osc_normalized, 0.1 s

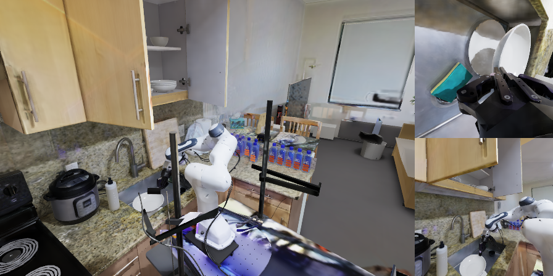R 501 -18 -9, -17 63 -76, -22 72 65, 6. Camera -667 680 883, 66 -67 -34, -71 -70 0

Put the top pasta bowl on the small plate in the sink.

[-0.002, 0.008, -0.065, 0.001, 0.001, 0.010, 1.00]
